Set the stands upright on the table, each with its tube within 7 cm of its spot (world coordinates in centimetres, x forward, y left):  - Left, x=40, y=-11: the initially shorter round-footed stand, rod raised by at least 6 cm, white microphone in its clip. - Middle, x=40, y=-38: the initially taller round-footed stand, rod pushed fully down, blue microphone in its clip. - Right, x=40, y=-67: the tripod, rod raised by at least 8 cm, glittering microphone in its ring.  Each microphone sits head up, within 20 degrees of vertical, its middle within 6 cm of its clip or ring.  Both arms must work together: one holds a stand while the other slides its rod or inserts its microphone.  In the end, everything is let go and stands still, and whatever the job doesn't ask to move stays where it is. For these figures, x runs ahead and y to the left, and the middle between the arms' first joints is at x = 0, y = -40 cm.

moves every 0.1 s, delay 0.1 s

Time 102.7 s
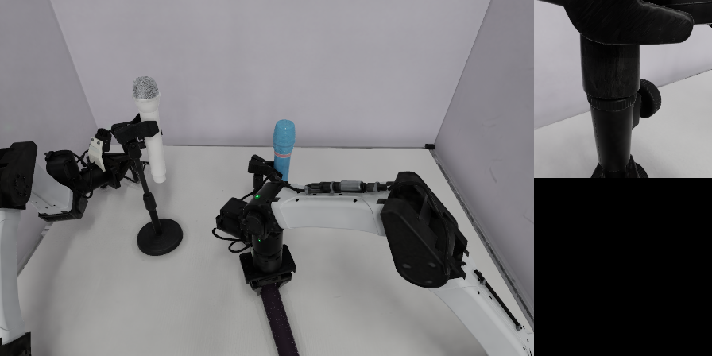C540 R499666354502600499404501472041 L406644445554509583584498446013

R527423505514494508490 L493456480501495500490
R546424506520490510490 L485456461504490500490
R551431511525488513490 L477459448506486501490
R550442518527488514490 L472464439507483502490
R546449521527488514490 L466463439510481503490
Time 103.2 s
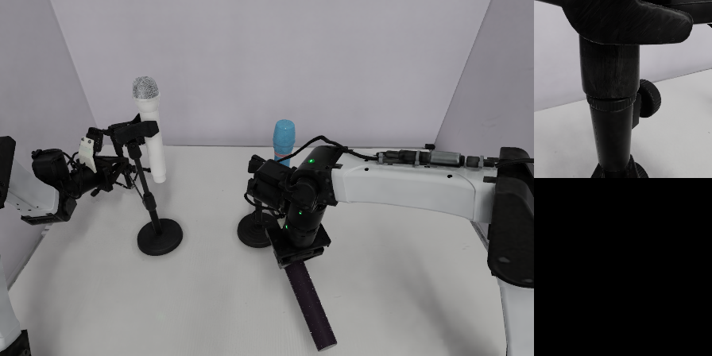C540 R512639353489598515407496464041 L405638431549516586587492452014

R542449523527488513490 L465459440512480503490
R541448522526489513490 L466458441513480504490
R541447521524489512490 L471459441513482504490
R542447519522490511490 L475460441512485504490
R542448517520490510490 L485464443511489503490
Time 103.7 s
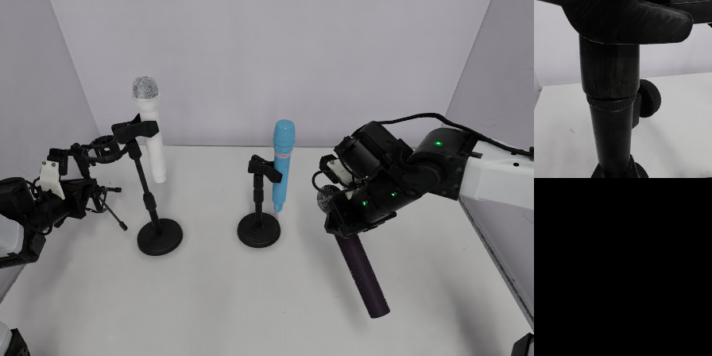C540 R532617359470586541412492452041 L395632404528517594596493473014

R541450514518489509490 L494467444510493503490
R540452512517488509490 L508474446508500502490
R539452510517488509490 L517481446505504501490
R538452509517488509490 L531486448502511500490
R536450508518488509490 L542491449500517500490
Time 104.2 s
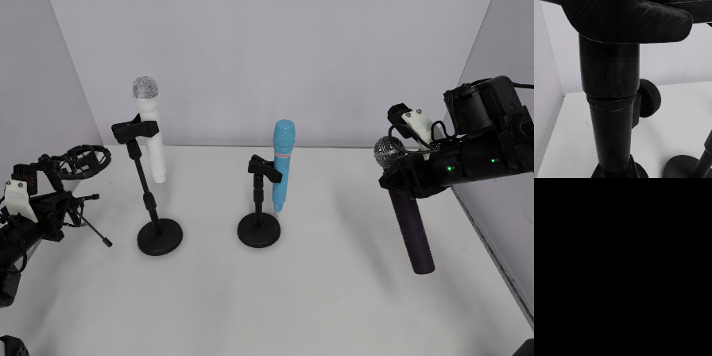C540 R554595365458569559415493447041 L395621382522508597598499478014

R535445508520488510490 L552496453498521499490
R533439508522488512490 L558504456495524498490
R532436508524488513490 L565512462492525498490
R531435508525488513490 L565515467490524498490
R514451505520488510490 L565515475490522499490
